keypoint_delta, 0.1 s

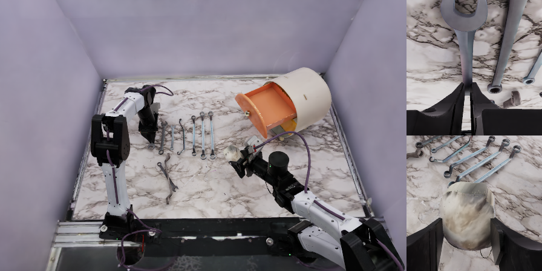R 99 816 407, -69 23 69, 70 -4 71, 54. L -250 921 549, 2 100 -1, 100 -2 -1, 10. Camera 954, -2 85 52, 100 3 0

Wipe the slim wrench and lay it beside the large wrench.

R499496505501503500495507494 L500514502487500506507499505
